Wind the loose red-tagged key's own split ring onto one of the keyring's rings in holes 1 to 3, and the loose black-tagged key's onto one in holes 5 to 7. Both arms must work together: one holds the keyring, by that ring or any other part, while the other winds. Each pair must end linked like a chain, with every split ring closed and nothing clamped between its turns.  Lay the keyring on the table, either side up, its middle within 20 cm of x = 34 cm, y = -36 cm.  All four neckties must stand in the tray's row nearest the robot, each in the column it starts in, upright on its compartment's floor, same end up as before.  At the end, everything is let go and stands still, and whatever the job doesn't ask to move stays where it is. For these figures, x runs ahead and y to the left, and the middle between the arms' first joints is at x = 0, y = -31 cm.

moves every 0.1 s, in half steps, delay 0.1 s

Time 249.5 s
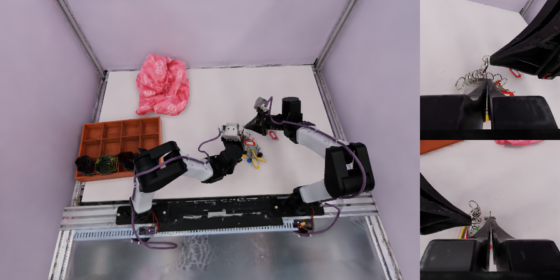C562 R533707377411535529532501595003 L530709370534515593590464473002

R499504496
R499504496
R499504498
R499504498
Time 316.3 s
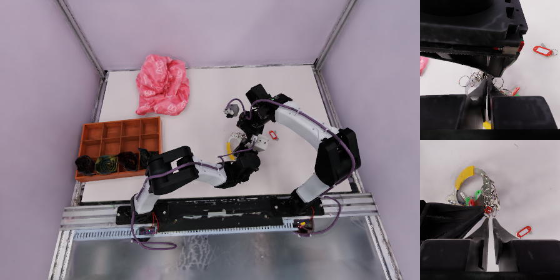C562 R535712367458590512533503594009 L533711366525515596592529472002

R479480513517494535500 L496500495492504473499
R481480512514494525500 L498500494494504479499
R483482512510494520500 L498500494495504483499
R485482511509494514500 L500500494498504486499
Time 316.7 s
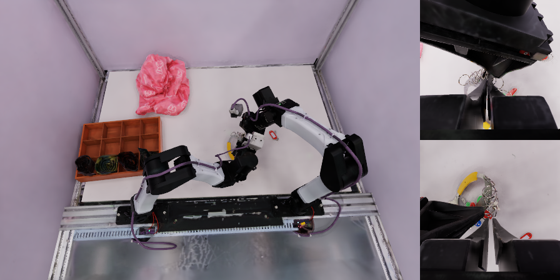C562 R534712368449585515532503595009 L533711366526516595594521472002

R486486509508496512500 L498502494499504490499
R490486507507496510500 L498502494497504490499
R489488505507496508500 L498502494498502492499
R493488504506496506500 L501502496
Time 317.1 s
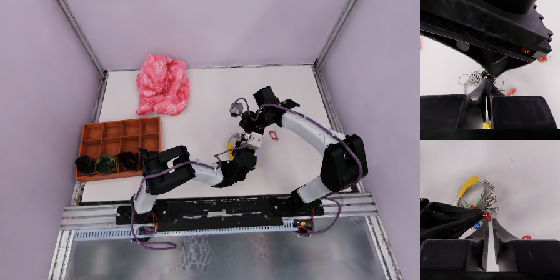C562 R533711368447583515531503595009 L532711366526515595594517471002

R495490504506498505500 L503502495
R499494502 L501504498
R500500500
hold
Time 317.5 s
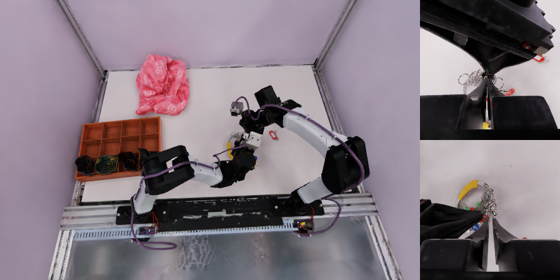C562 R532709369444581517530501595009 L532711366527515595594516471002

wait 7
R502500499
R502498499
R502494499
R502492499
R504486499
R504482499
R504482501489508497500
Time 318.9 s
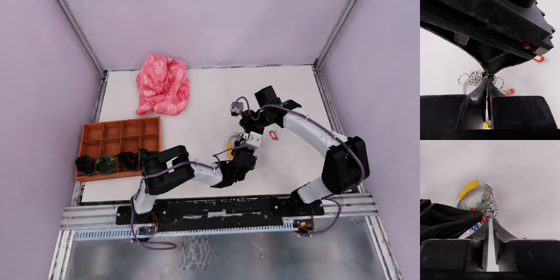C562 R532710368444581516530501595009 L532711366527515595594516471002

R504482505478516496500
R502484512469524493500
R501498510458532492500
R504512501451534490500
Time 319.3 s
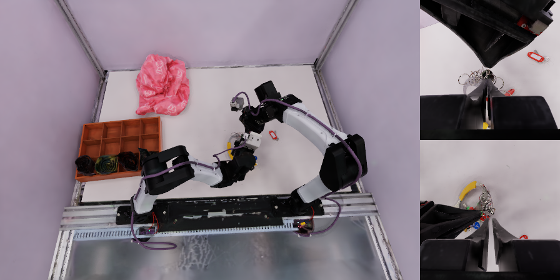C562 R532707371446583514536508593009 L532711366527515595594516471002

R507512496446536489500
R507506496448538489500
R503502497448538489500
R502502493446538489500
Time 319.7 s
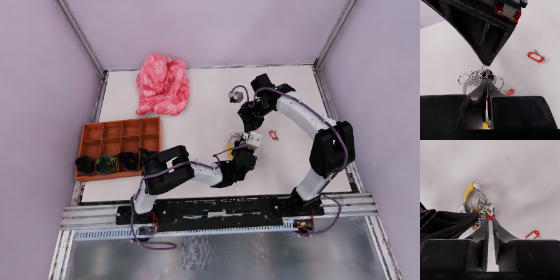C562 R532708373451587504551524582009 L532711366527515595594516471002

R504504493445538490500
R503504491445538490500
R505502488445538490500
R502500485456528493500
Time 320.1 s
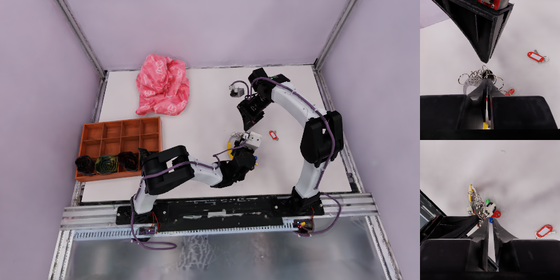C562 R532709375455589494565537566009 L532711366527515595594516471002

R500496481470518497500
R500494479479510498500
R499492484485508498500
R498494488487506500500
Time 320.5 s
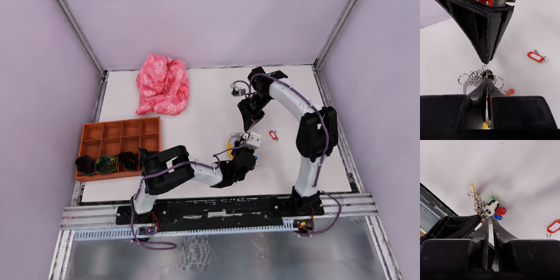C562 R533710374456589488569542559009 L532711366527515595594516471002

R499494490489504499500
R498496494492504500500
R499500496494502500500
R501502496
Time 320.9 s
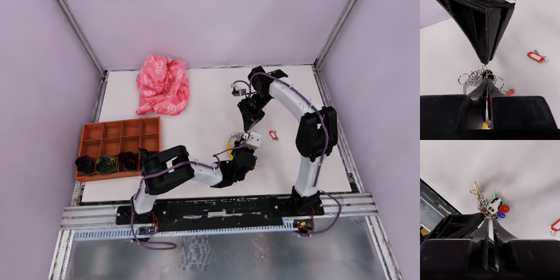C562 R532709373456589487570544556009 L532711366527515595594516471002

R502502499
hold
hold
hold
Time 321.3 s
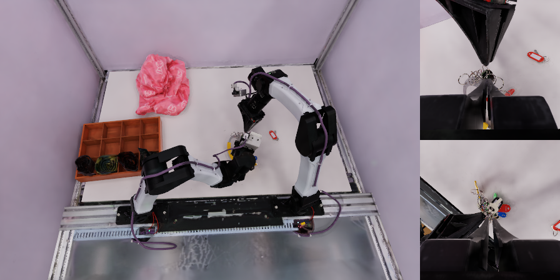C562 R532709373456589485571544555009 L532711366527515595594516471002

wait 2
R498502501
R498504499
R497506497
R496508495
R496510493
R496512493
R496512493
R496512495
R498510494
R498510494
R498510494
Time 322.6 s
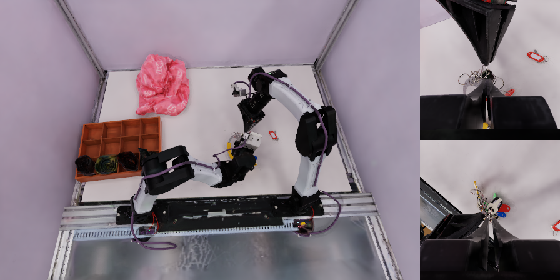C562 R532709373456589485571544555009 L532711366527515595594516471002

R498506494
R498500499
R496496501
R498496499
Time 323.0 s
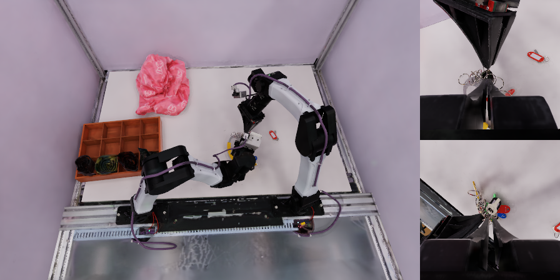C562 R533711373456589485571545554009 L532711366527515595594516471002

R498496499
R499496498
R499496498
R500496500
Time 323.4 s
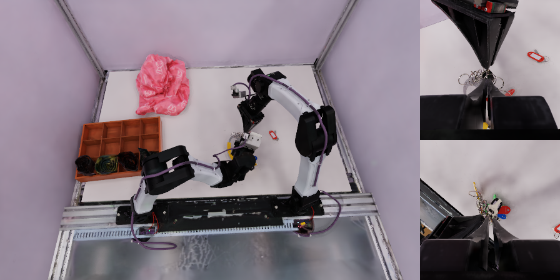C562 R532711372456589485571544555009 L532711366527515595594516471002

R502496499
R502496499
R502496499
R500498500
hold
R499500498
R498504499
R498506499
R496506499
R496504501
R497502503
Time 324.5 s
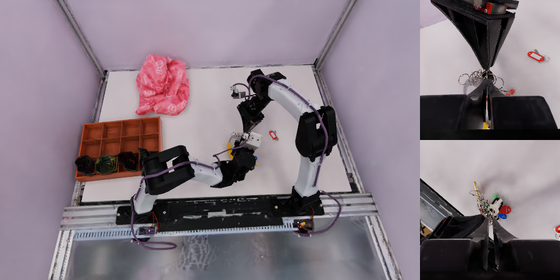C562 R532711372456589485571545555009 L532711366527515595594516471002

R499502502
hold
hold
hold
hold
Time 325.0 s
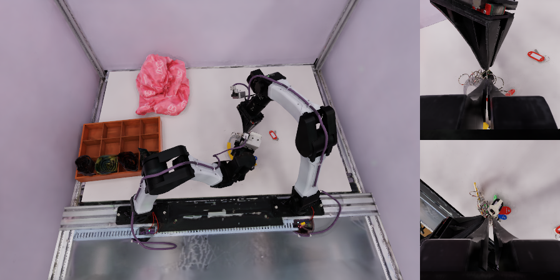C562 R532711372456589486571544555009 L532711366527515595594516471002

hold
hold
hold
R500502500
R500504500
R500504500
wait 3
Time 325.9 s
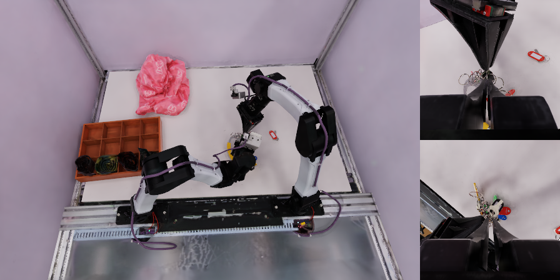C562 R532711372456589485571544555009 L532711366527515595594516471002

hold
R500502500500500500491
R500502500500500500491
hold
hold
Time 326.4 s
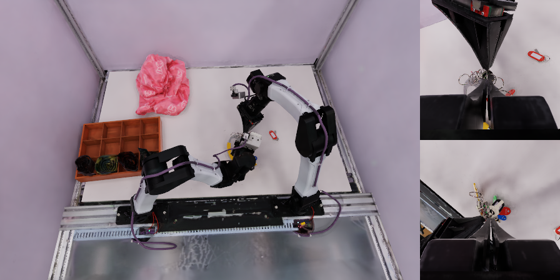C562 R532712372456589486571544555004 L532711366527515595594516471002

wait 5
R500500500504496499497
R499498498508492498497
R499496498514486498497
R499494498518480499497
R499494498522474497497
R501492498527472498497
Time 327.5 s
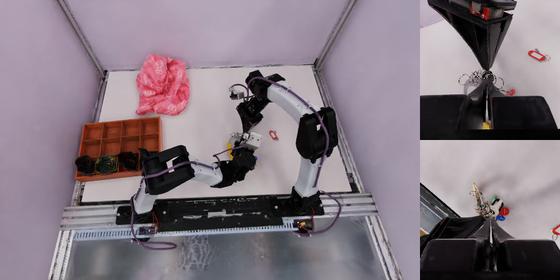C562 R531712372458590488568540561004 L532711366527516595594517471002

R501492498529470498497
R501492498529470498497
R501492498529468498497
R503492497529468498497
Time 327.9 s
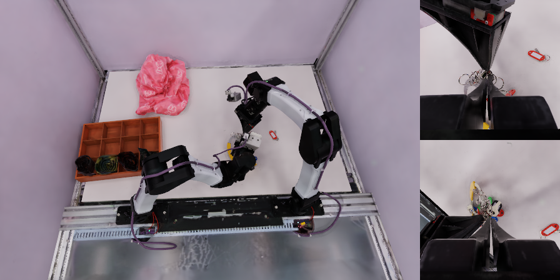C562 R531711371460592495560530574004 L532711366527516595594517471002

R503492497530466497497
R503490497530466495497
R503492497528468496497
R503492497528470496497
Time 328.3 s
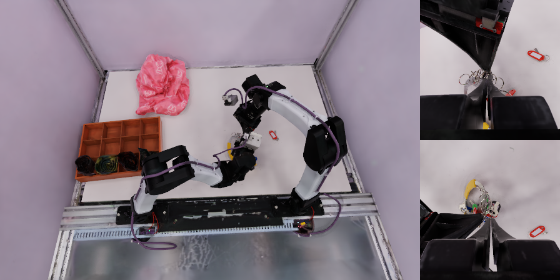C562 R531710370462592502548518586004 L532711366527516595594517470002

R503492497526472496497
R503492497524472497497
R504494499520476496497
R504496499518478497497
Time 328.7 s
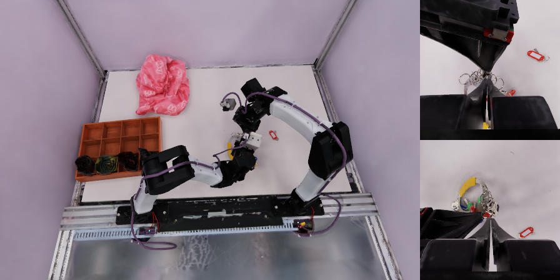C562 R531710370462592509538507592004 L532711366527516595594516470002

R504496499514484498497
R502496501510490497497
R502496501504494499497
R502498501
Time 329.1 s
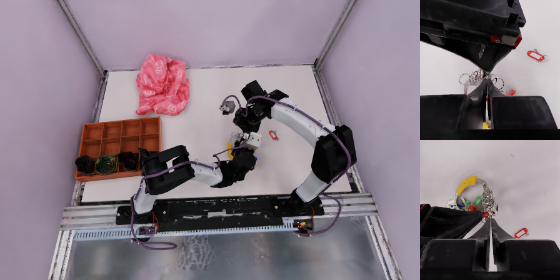C562 R531710369462592511533502594004 L532711366527516595594516470002

R502498501
R502498501
R502498501
hold
hold
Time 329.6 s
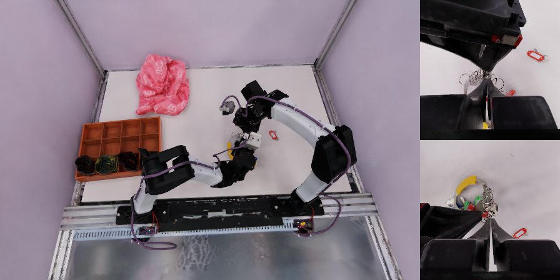C562 R532710369462592511531502595004 L532711366527516595594516470002

hold
hold
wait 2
R501498502498500494497 L500498500502500506499
R501498502496500489497 L500498500504500513499
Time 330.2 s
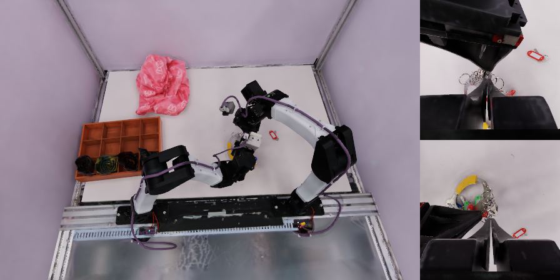C562 R532710369462592511531502595004 L532711366527516595594516470002

R501498502495500483497 L500498500506500519499
R499504502494500479497 L502500499507500523499
R502510501493502477497 L504502499508500527499
R505512503494504475497 L507502496509502529499
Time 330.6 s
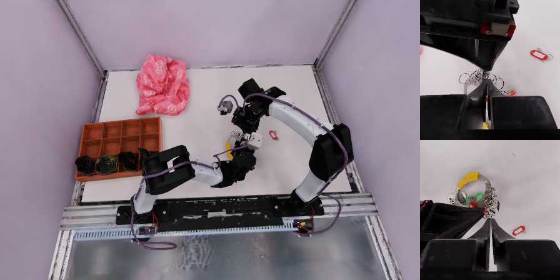C562 R531708369467594508529502596004 L532711366526515596593523472002

R507512502494504475497 L509500495509502529499
R507510502492504475497 L506498494509502529499
R507510502492506475497 L506498494507502531499
R509510501492506475497 L506500494507502531499
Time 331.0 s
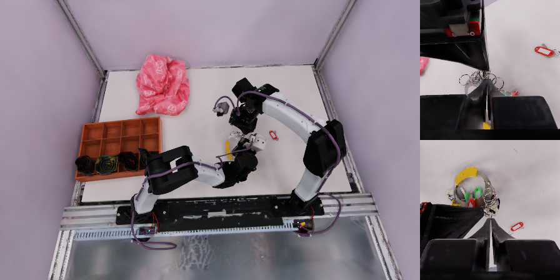C562 R530708369475597506528502596004 L532711366524514596590533472002

R508510500492506473497 L508500493507502531499
R508512500492506473497 L508502493507502531499
R508512498494508479497 L508502493506502525499
R508510498495508485497 L508500493503502518499
